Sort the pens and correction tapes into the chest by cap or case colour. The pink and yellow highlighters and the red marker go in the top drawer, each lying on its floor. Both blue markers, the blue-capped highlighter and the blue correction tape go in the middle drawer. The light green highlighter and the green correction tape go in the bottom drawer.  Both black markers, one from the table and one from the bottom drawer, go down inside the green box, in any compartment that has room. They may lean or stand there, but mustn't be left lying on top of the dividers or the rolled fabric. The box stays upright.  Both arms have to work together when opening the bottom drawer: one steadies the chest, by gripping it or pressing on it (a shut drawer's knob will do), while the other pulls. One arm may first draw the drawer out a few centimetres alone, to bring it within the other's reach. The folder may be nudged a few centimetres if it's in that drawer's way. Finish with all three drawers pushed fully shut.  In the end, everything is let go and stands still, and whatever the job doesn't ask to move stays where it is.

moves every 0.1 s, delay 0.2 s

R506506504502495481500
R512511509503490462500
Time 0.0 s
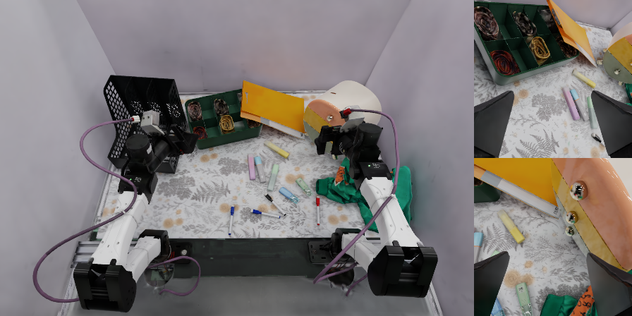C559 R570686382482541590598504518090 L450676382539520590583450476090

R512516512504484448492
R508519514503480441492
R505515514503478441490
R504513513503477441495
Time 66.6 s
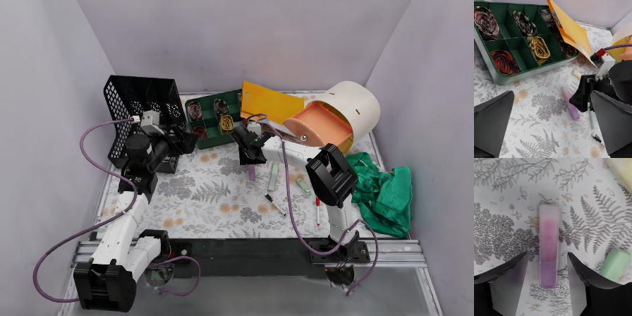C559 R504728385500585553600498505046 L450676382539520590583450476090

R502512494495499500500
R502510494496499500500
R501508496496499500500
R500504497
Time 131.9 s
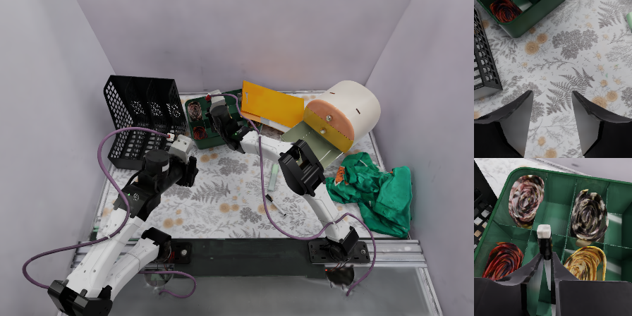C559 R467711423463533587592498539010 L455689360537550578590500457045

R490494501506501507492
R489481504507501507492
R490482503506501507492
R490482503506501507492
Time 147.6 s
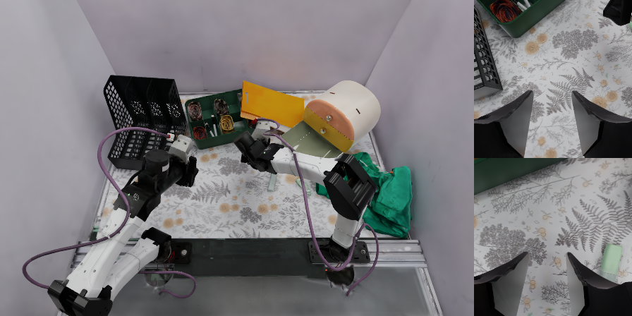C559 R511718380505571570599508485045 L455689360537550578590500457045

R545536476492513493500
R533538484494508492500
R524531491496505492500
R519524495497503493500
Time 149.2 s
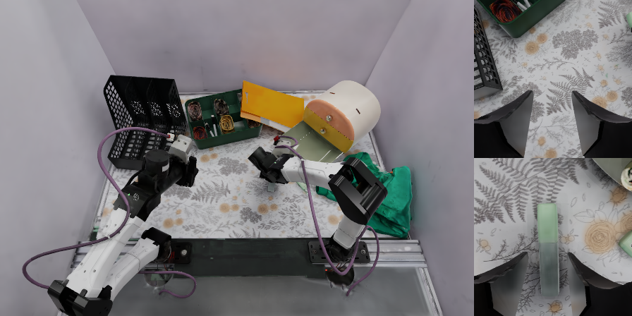C559 R527731371521577560595498469045 L455689360537550578590500457045

R499498500
R499498500
R499498500
R499498500
R499498500
R499498500
R499498500
R499498500
R499498500
R499498500
hold
R497505503502500501500
R495512506503500502500
R498516503502500501500
R503521498499500499500
R506520496497500497500
R505517496497500497500
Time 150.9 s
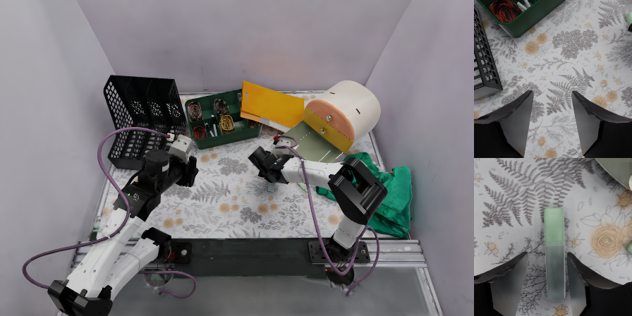C559 R526731372519576562595502469045 L455689360537550578590500457045

R504514497498500497500
R504513497498500497500
R504513497498500497500
R504514496498500497500
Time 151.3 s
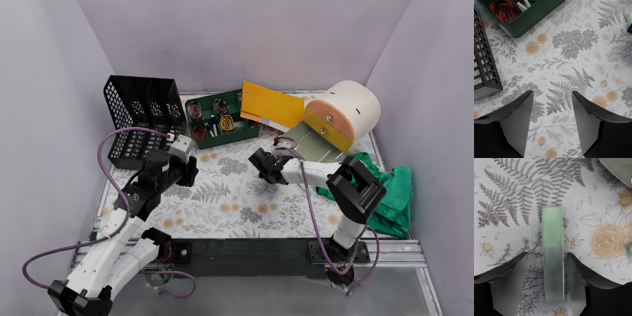C559 R526732372519576562595502469045 L455689360537550578590500457045

R504512497498500497500
R503508497
R501502500
hold
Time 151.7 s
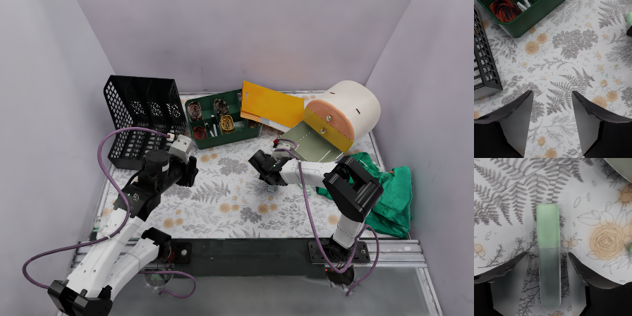C559 R527736371521577560595498469045 L455689360537550578590500457045

hold
hold
hold
R501499500500500500460
R500499500500500500460
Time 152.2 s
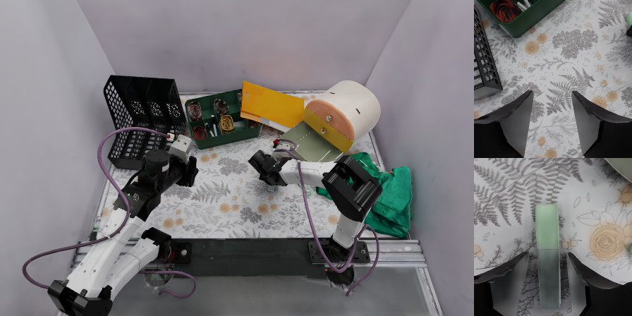C559 R527736371521577560595499468045 L455689360537550578590500457045

R500499500500500500467
R500499499500500500477
R500499500500500500477
R500499500500500500477
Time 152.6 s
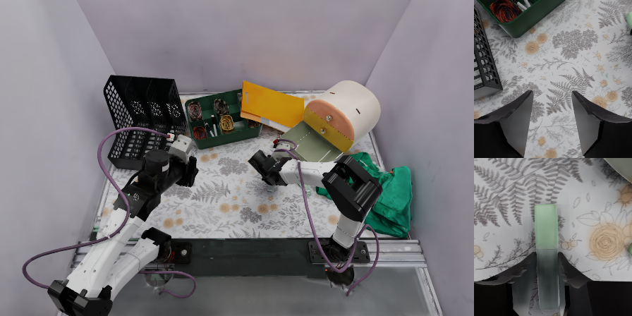C559 R527736371521577560595499468024 L455689360537550578590500457045

R504483494495494497490
R507467489491488493490
R506448498492472492490
R500432511494458495490
R503429522500448495490
R506433526504441492490
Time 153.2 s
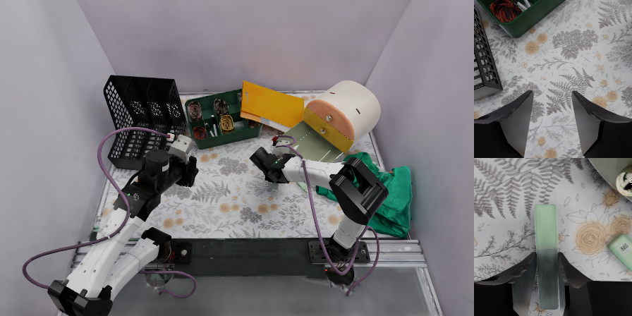C559 R530726371518579559598491484024 L455689360537550578590500457045

R515443530509440488490
R520447537514440486490
R533456545518445485490
R544464550521450484490
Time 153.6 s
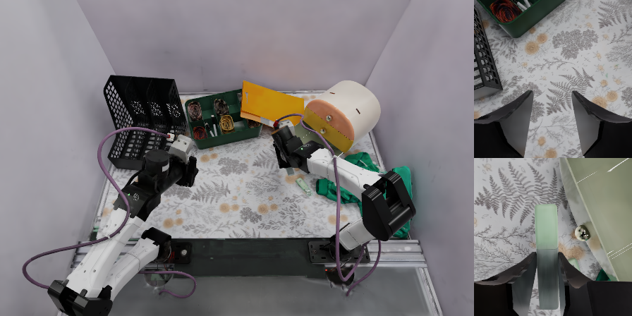C559 R540711379497577564594480528024 L455689360537550578590500457045

R544480546521460486490
R540494540519469488490
R522507532515479494490
R509513529513486499490
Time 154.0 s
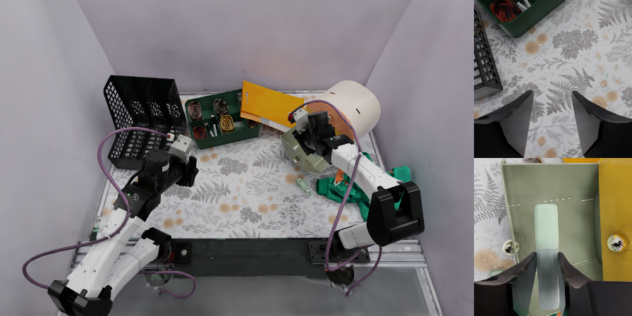C559 R561707390490571570578462550024 L455689360537550578590500457045

R499521527510490502490
R496528525507492503490
R497531518503494503490
R498532513501495503490
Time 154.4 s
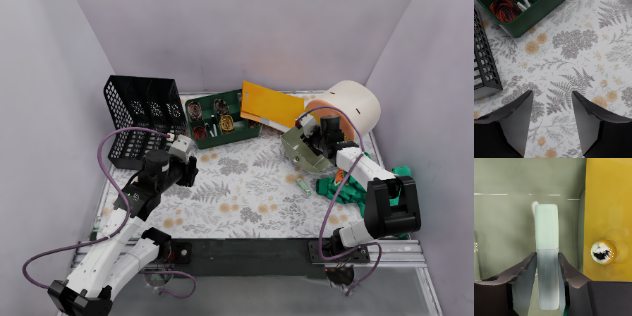C559 R566717395488569571572457554024 L455689360537550578590500457045

R495519509502495504490
R492506509503495504490
R491497508504495505490
R491497506503495505490
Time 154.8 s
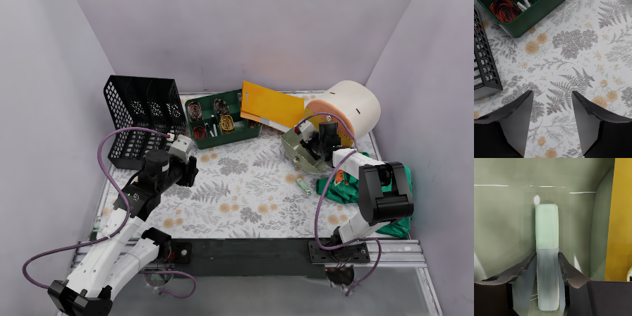C559 R568725396489570570572457555024 L455689360537550578590500457045

R491497506503495505490
R490497505502495505490
R491498505502495504490
R492498503502496503490
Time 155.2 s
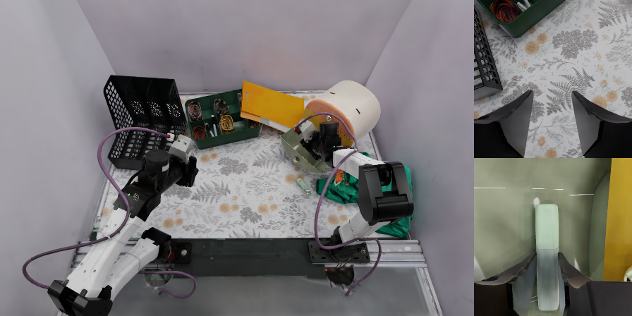C559 R568725397487570571572458555024 L455689360537550578590500457045

R495498503502497502490
R498498502
hold
hold
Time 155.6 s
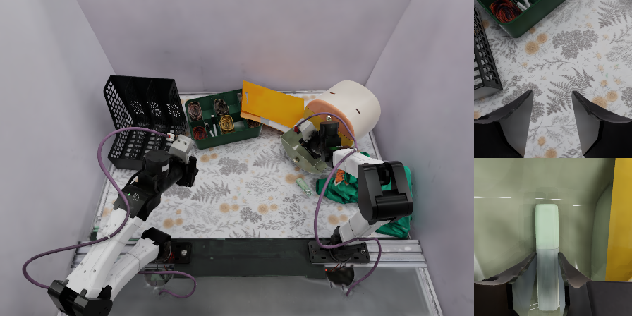C559 R566725398482568571571459557024 L455689360537550578590500457045

hold
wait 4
R501500499499501499514
R501500499499501499509
R501500499499501499508
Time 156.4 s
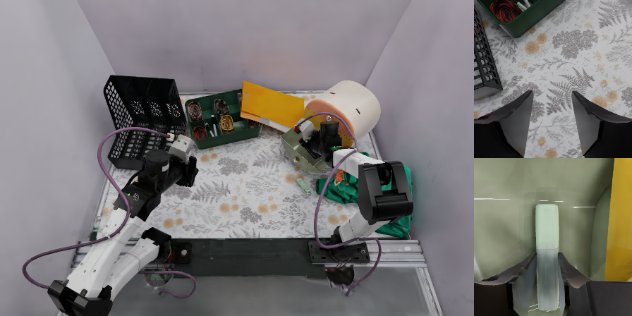C559 R566725398482568571571459557024 L455689360537550578590500457045

hold
hold
hold
hold
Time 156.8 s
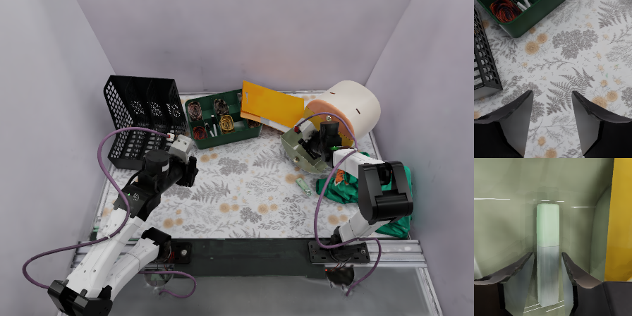C559 R566725398482568571571459557033 L455689360537550578590500457045

R499490486494501499500
R498480472490502499500
R493459470492503501500
R485438474498502503500
